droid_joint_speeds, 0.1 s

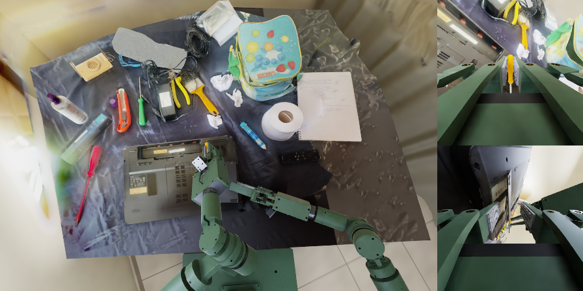R joints 114 -107 70 69 55 -48 8, 497 51 73, 38 88 -27, -17 35 92, 39. L joints -104 -113 136 -83 38 78 -91, 620 134 79, 71 0 -70, 49 -72 50, 11. Camera 424 139 785, 28 -5 -96, -4 -100 4

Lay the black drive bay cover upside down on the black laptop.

[0.00, -0.03, -0.01, -0.04, -0.01, 0.04, -0.01, 0.51, 0.00, 0.00, 0.00, 0.00, 0.00, 0.00, 0.00, 0.94]
